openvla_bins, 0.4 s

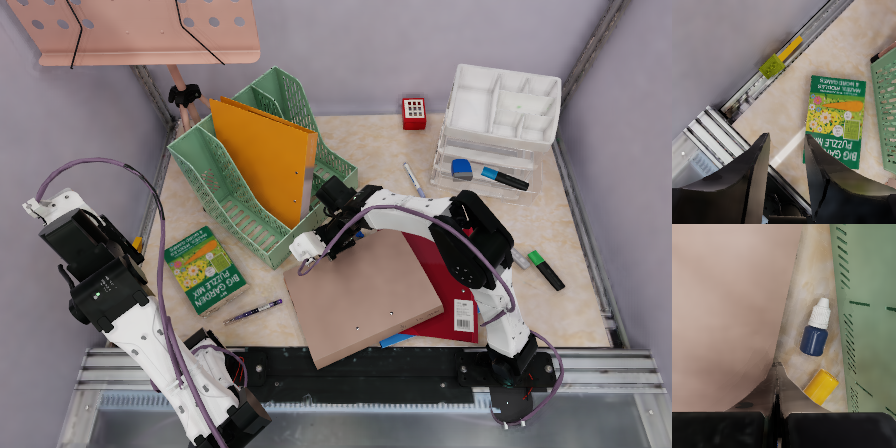R -22 65 1015, -51 54 67, -57 -79 20, 0. L -397 59 734, -54 -21 81, 72 -62 32, 30. Camera 937, -4 -50 -87

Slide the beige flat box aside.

130 134 124 127 129 124 0 128 128 128 128 128 128 82
